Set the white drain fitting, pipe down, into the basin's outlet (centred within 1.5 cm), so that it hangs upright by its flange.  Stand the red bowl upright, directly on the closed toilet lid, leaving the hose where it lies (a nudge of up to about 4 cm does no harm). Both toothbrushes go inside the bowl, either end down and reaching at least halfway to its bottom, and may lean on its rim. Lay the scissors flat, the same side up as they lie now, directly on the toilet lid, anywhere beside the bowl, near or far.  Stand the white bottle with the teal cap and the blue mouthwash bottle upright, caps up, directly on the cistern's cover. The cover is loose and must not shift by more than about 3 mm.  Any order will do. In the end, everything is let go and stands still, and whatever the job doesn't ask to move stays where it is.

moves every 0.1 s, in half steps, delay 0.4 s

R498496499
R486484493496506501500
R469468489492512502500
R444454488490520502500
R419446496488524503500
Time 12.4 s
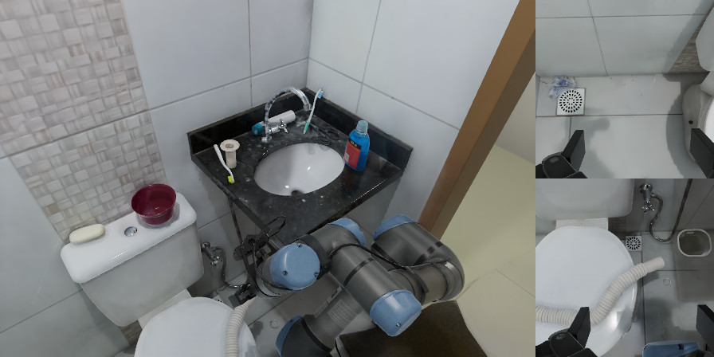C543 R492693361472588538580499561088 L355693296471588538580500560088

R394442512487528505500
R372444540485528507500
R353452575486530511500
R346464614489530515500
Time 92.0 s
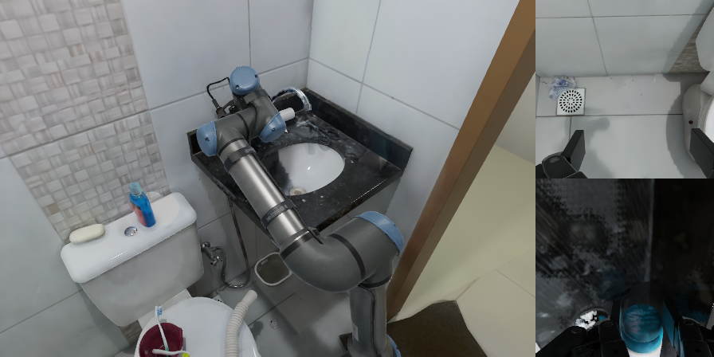C543 R488665494502584554448454572038 L355693296471588538580500560087

R488478494
R493488497
R496496499
hold
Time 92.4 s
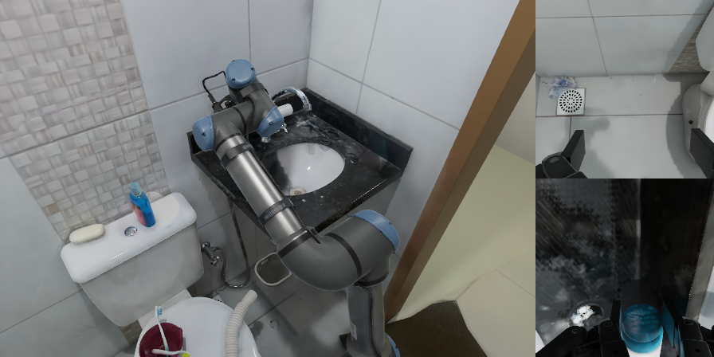C543 R486660492502584554448454572038 L355693296471588538580500560087

hold
hold
hold
R471482482503500505490
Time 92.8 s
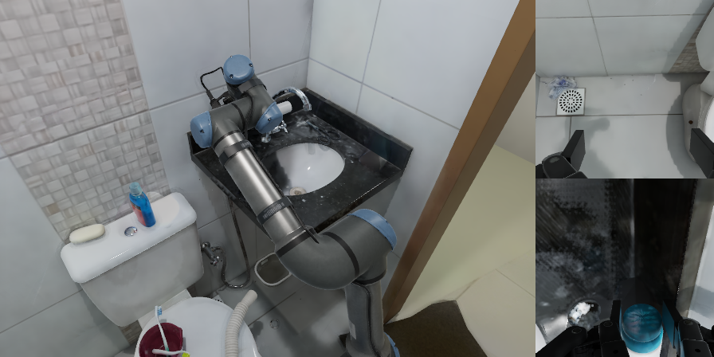C543 R485657492502584554448454572038 L355693296471588538580500560087

R407438433511498520490
R331378364520496541490
R292334302522492559490
R364384355514494544490
R387388348508494545490
R409400353504494544490
R406394343504492544490
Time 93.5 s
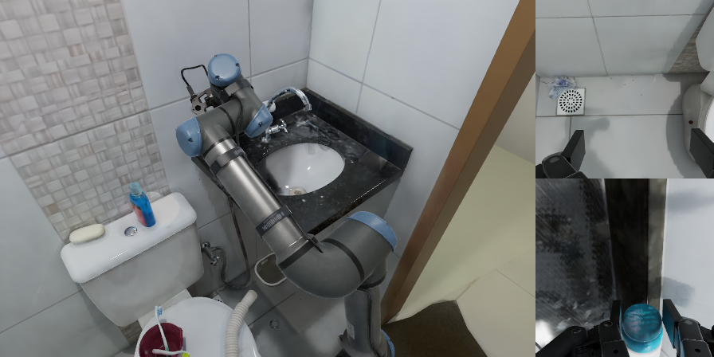C543 R465644477488579560455442567038 L355693296471588538580500560087

R463450427501496520490
R492486481
hold
hold
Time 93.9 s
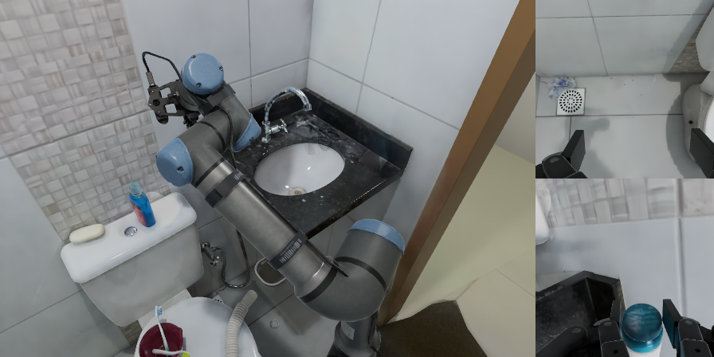C543 R443623447463568564472427562038 L355693296471588538580500560087

hold
R498504500500500502490
R490508502498504509490
R479516505496510517490
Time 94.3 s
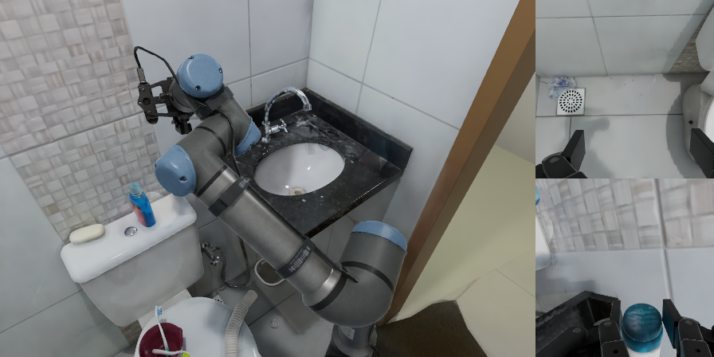C543 R440619442459566563475425562038 L355693296471588538580500560087

R469522507492518528490
R461534509492522537490
R457540508490526543490
R454548504487526548490
R453554503482528554490
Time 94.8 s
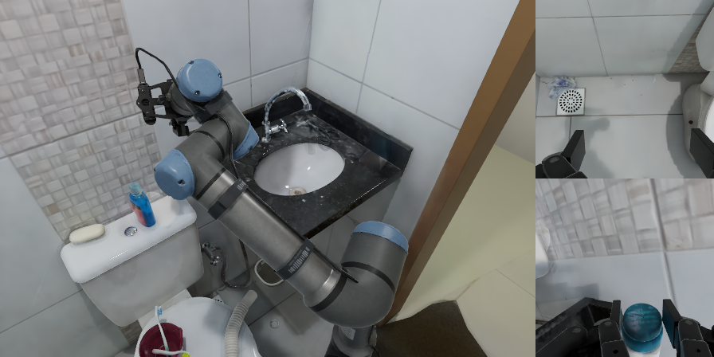C543 R437621442457564564483425564038 L355693296471588538580500560087

R457560500481528558490
R462564494479528560490
R471566490477526561490
R478566487477524561490
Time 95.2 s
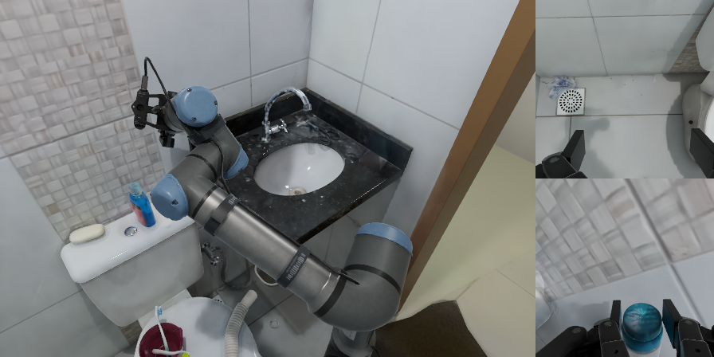C543 R430629444451556567514430570038 L355693296471588538580500560087

R486564485477522559490
R492560481476520555490
R500556482477516551490
R504548481480514546490
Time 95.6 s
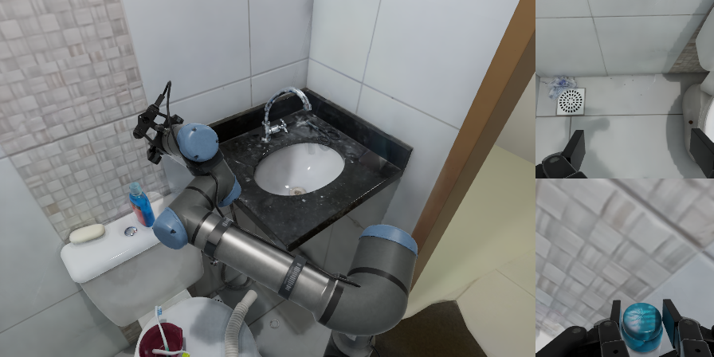C543 R423641443444546569549451572038 L355693296471588538580500560087

R506540482484510537490
R507528484488508527490
R506516490493504516490
R501506494498502509490
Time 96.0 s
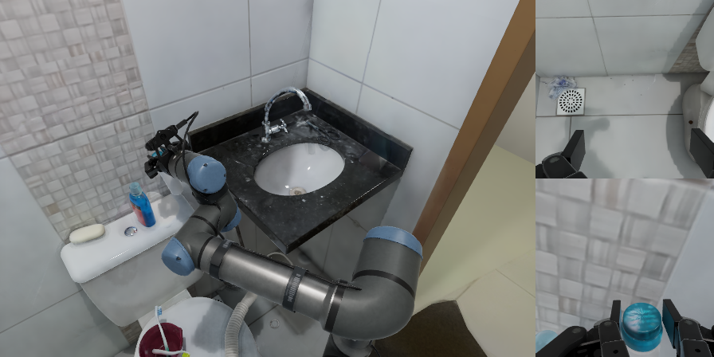C543 R422651441439537570568479570038 L355693296471588538580500560087

hold
hold
hold
hold
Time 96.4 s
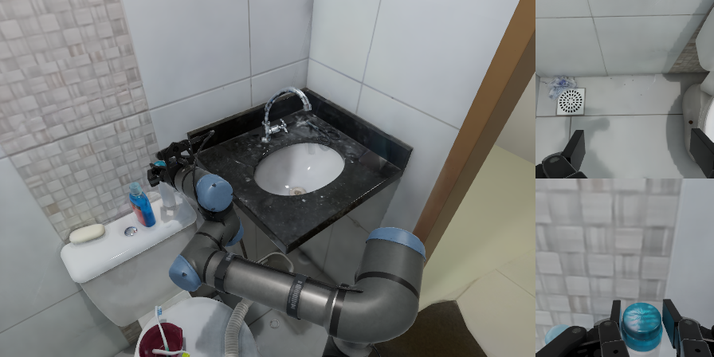C543 R423657438436531570574498568038 L355693296471588538580500560087

R500510500
R500518500
R500524500
R500524500
R500520500
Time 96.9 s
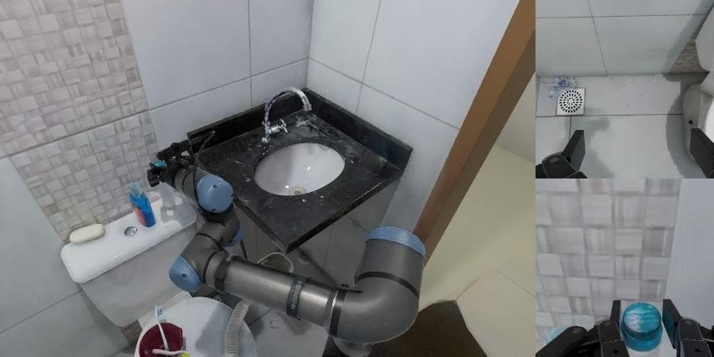C543 R423657438436530571574499567038 L355693296471588538580500560087

R500516500
R500508500
R500504500
R500500500500500500516
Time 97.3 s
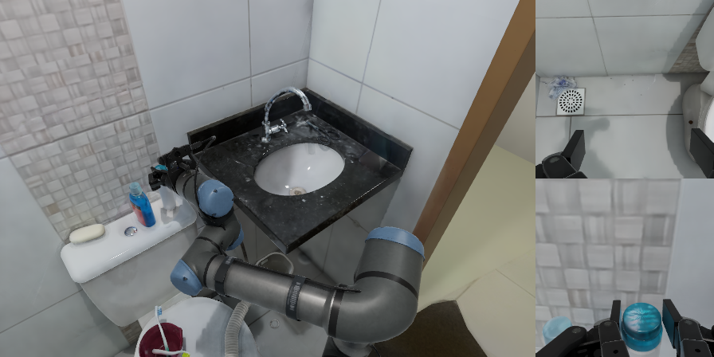C543 R423661438436530571574499567038 L355693296471588538580500560087

R500500500500500500516
R500500500500500500516
R500500500500500500512
hold
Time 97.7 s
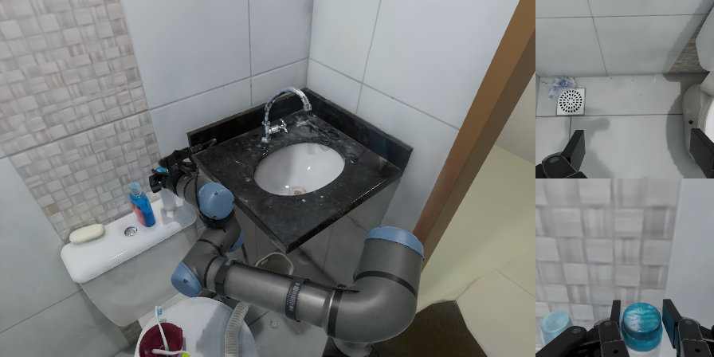C543 R423662438436530571574499567038 L355693296471588538580500560087

hold
hold
hold
hold
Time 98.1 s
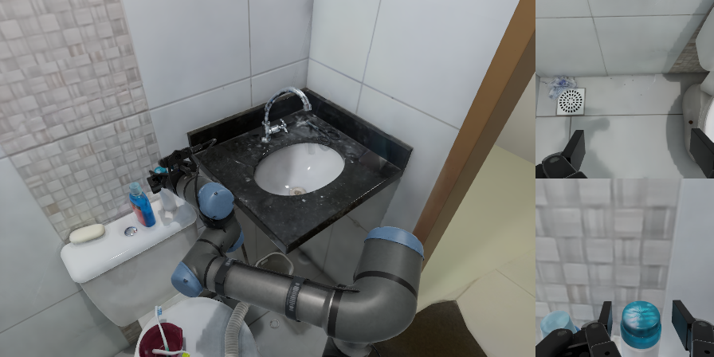C543 R423662438436530571574499567053 L355693296471588538580500560087

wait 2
R505494495
R510488490
R515482484
R517478484
R516476482
R516476482
R516478482500500500492
R518478481500500500492
R516480482500500500483
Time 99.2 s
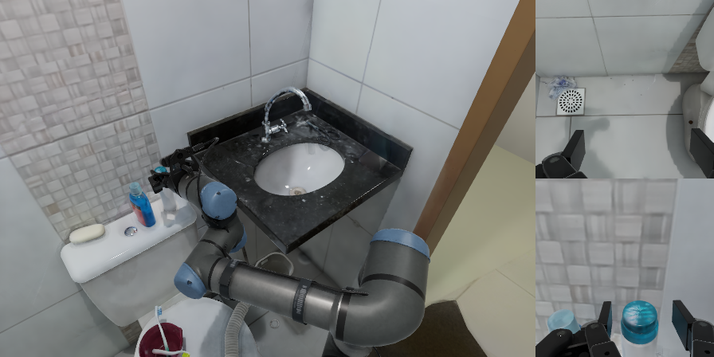C543 R425659435436530571574499567054 L355693296471588538580500560087

R515480484500500500490
R508488492500500500491
R505494495
hold
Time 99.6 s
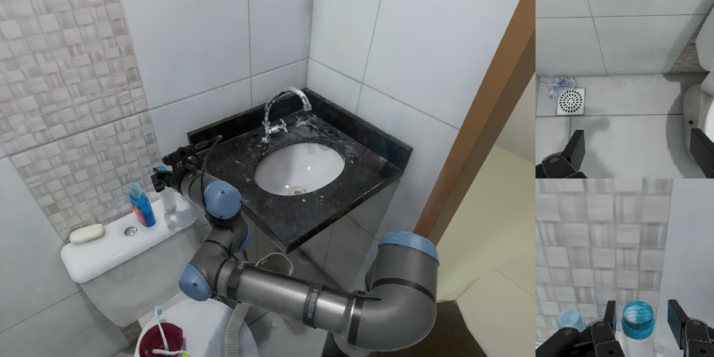C543 R428656432436530571574499567046 L355693296471588538580500560087

hold
hold
hold
R509498510498502499500
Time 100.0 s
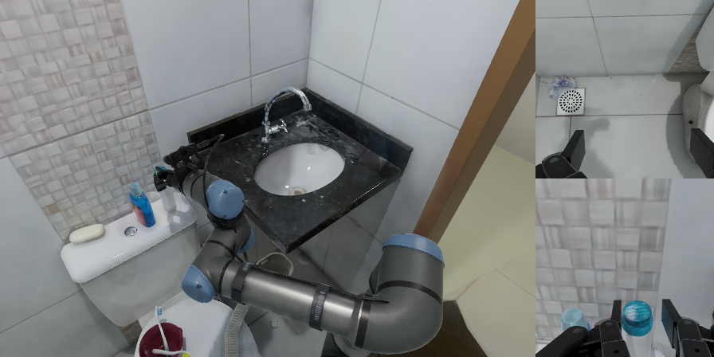C543 R430654431436530571574499567036 L355693296471588538580500560087

R533498536495504495500
R572494572491510490500
R616494603488516484500
R659492619483522481500
R699492622477526481500
R731490613472528484500
R755488591466530487500
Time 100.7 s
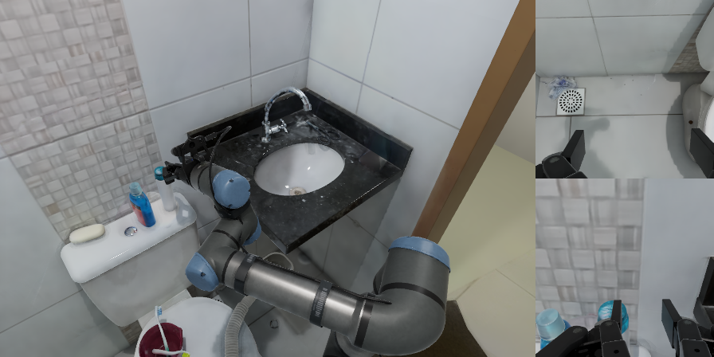C543 R437653438440536572576498565036 L355693296471588538580500560087

R769486561465530492500
R765484529464530496500
R750484500467528499500
R721482478470528503500
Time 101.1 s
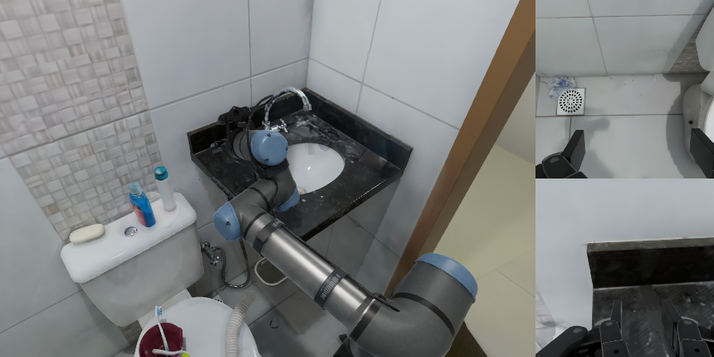C543 R473652459457552573585498552036 L355693296471588538580500560087

R683484464474524504500
R637484462481518506500
R584490472489512505500
R538496487495506503500
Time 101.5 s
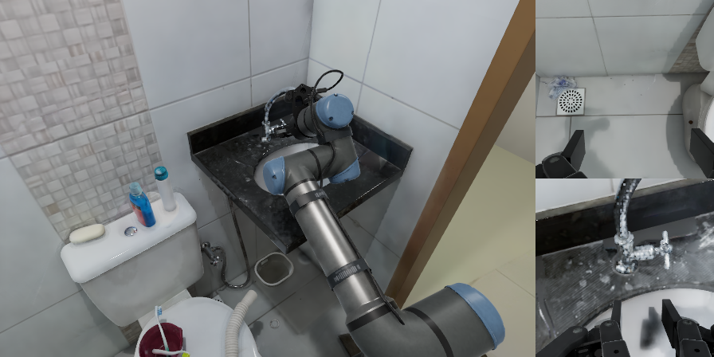C543 R520650464471569566594505535036 L355693296471588538580500560087

R509498496
hold
hold
hold
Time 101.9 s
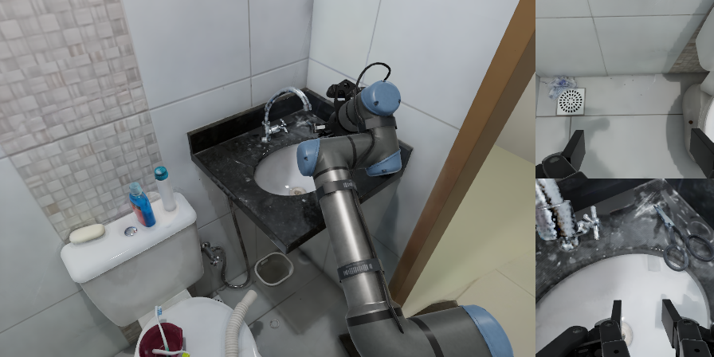C543 R542648458476575561596511524036 L355693296471588538580500560087

R502506516497496495500
R507524558490486482500
R514550606481474470500
R522576632473466463500
R524584624472464466500
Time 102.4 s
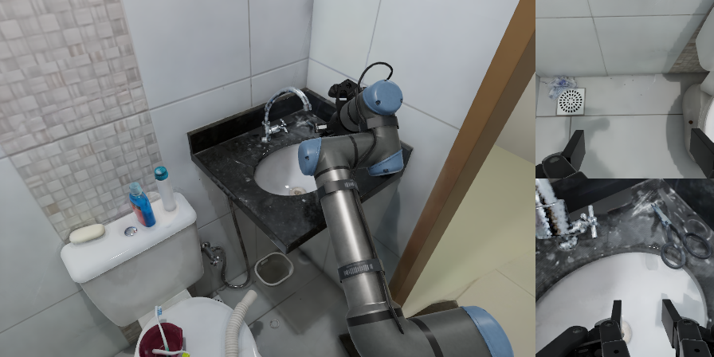C543 R543648458476576561597512523036 L355693296471588538580500560087

R520568588478472476500
R511536540489486488500
R504512509
hold
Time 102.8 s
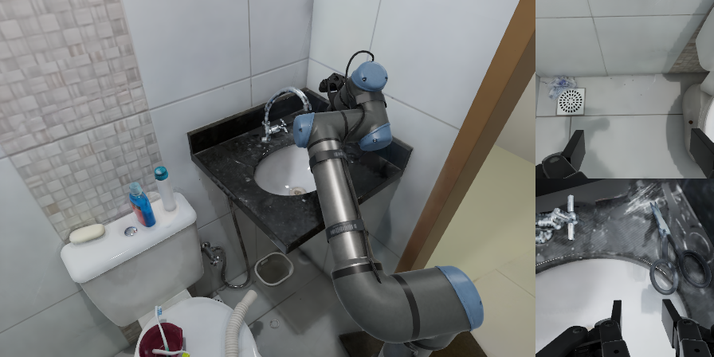C543 R545657476482586548593499538036 L355693296471588538580500560087

hold
hold
hold
R497506503500500500495
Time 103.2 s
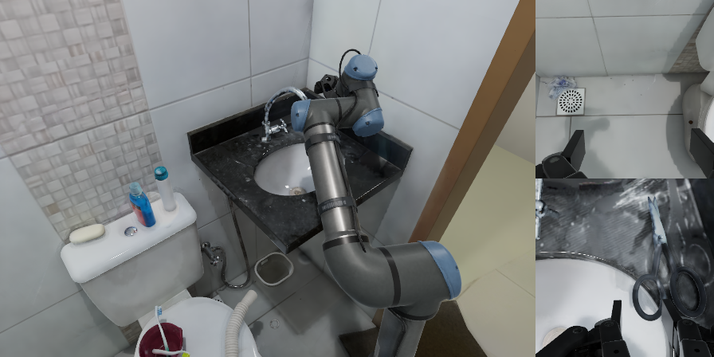C543 R548663484485591540589495546036 L355693296471588538580500560087

R496514507500500500495
R492522510500500500490
R493526512500500500494
R493530512500500500488
R494528512500500500493
R496520507500500500494
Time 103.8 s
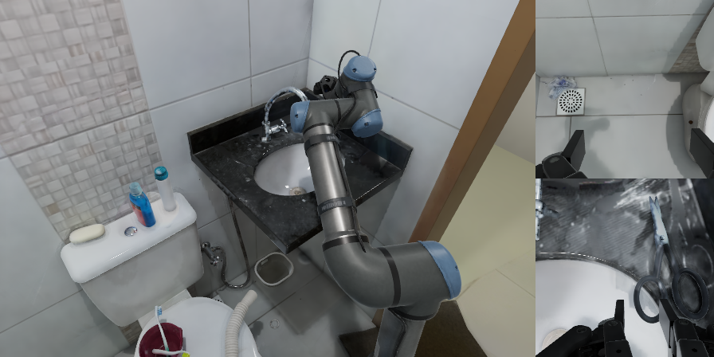C543 R547664484485591540589495546032 L355693296471588538580500560087

R496514507
R496516507
R496516509
R497516507
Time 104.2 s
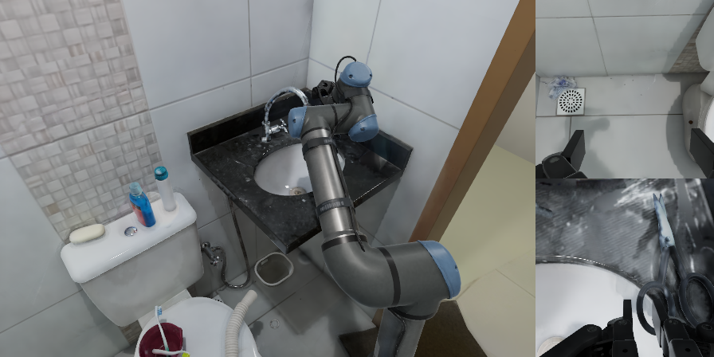C543 R546669486485590540589494546019 L355693296471588538580500560087

R499510504
R499506502
hold
hold
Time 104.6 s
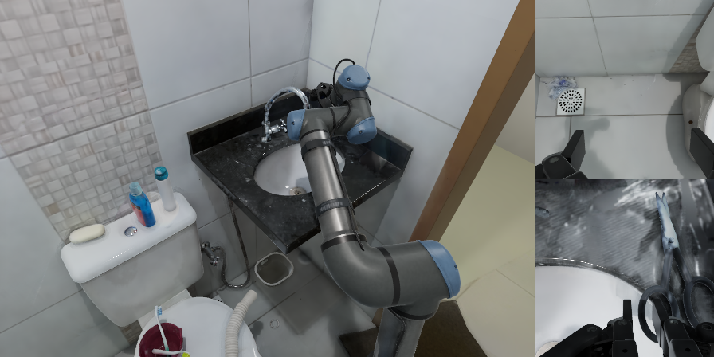C543 R545671487485590540589494546020 L355693296471588538580500560087

R500502502498500500481
R500502502498500500481
R500502500500500500481
R502502500500500500492
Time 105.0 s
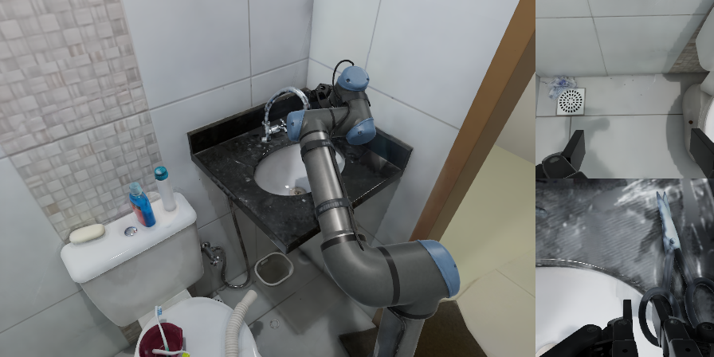C543 R545672487485590540589494546020 L355693296471588538580500560087

R502502500500500500492
R500502500498500500493
hold
hold
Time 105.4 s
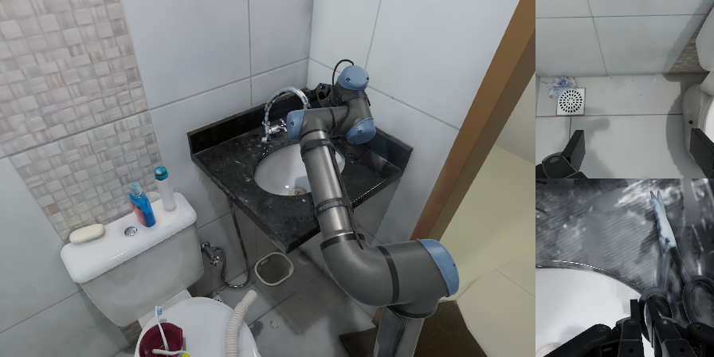C543 R545672488485591540588495546008 L355693296471588538580500560087

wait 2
R500492500
R500482500
R500470500
R500466500
R500468500
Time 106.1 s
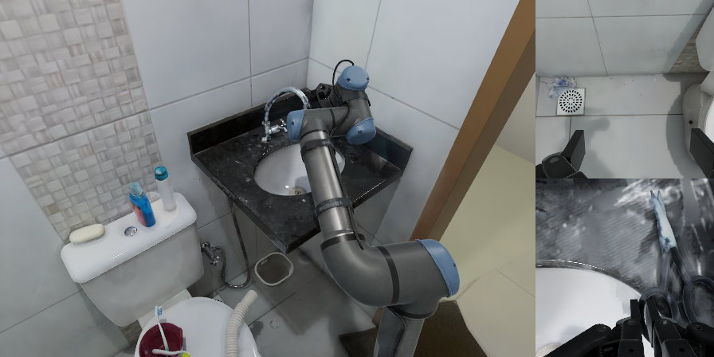C543 R545672488485591540589495546008 L355693296471588538580500560087

R500472502
R500484500
R500492500
hold
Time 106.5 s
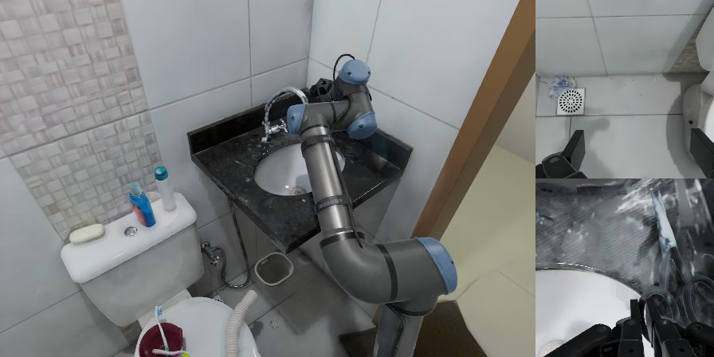C543 R545668487485591539589495546008 L355693296471588538580500560087

R500496500
R500496500
R500496500
hold
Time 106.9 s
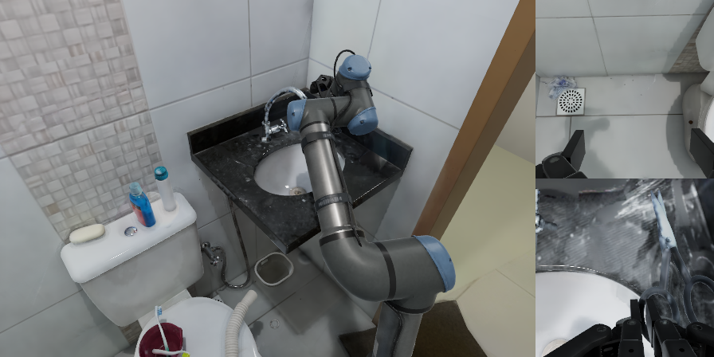C543 R545665488485591539589495546008 L355693296471588538580500560087

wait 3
R503476470502506501493
R513428405508516506493
R521392341510526510493
R520404348509524510493
R511452415503514505493
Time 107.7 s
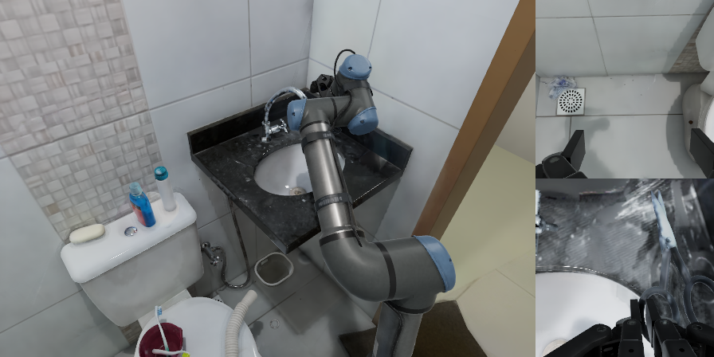C543 R545665487484591540589495546008 L355693296471588538580500560087

R503490477
R498506500
R498506500
R498506500
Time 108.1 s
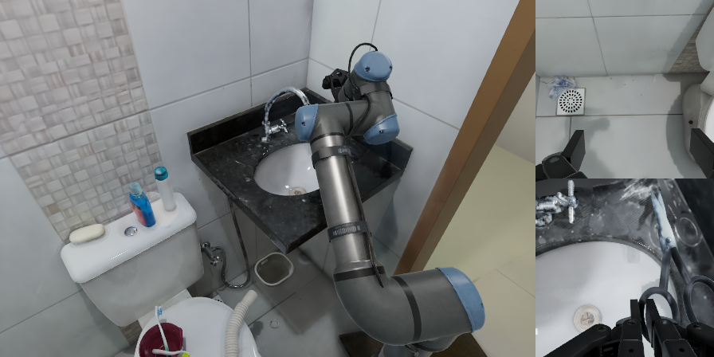C543 R548649465485587547594498534008 L355693296471588538580500560087

hold
hold
hold
R489502498500498500493
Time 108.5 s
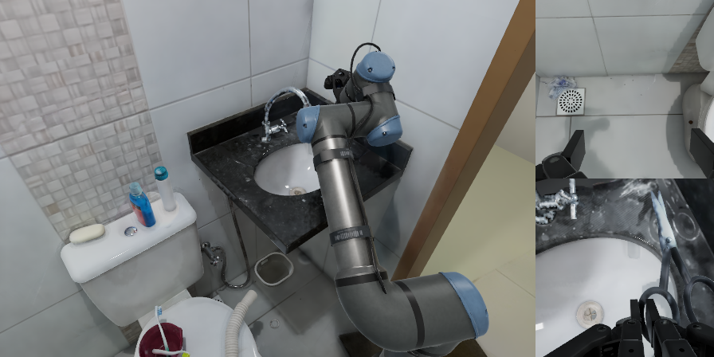C543 R549648463486587547594498533008 L355693296471588538580500560087

R460504497504492499493
R420506490508484498493
R376508477512474499493
R342514463515468501493
R315520444517462502493
R300526423519458502493
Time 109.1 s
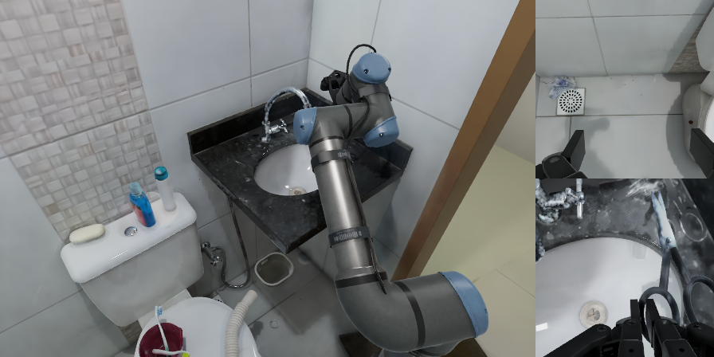C543 R544649463485587547593497536008 L355693296471588538580500560087

R290532399521454503493
R291538376522450505493
R300544355521448510493
R320548340519448512493
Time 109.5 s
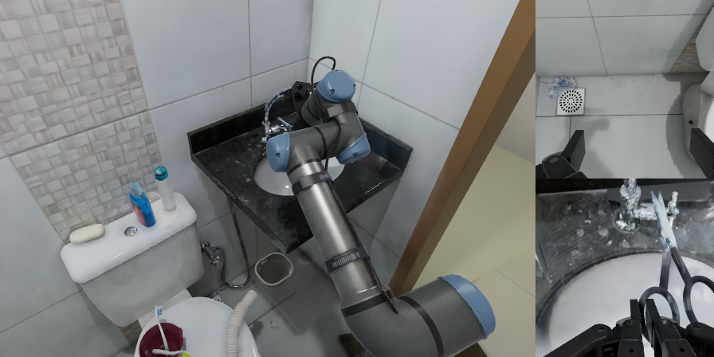C543 R520652457476583550586494550008 L355693296471588538580500560087

R340550332520450514493
R364552328518454514493
R388552333516456515493
R413550344511460514493
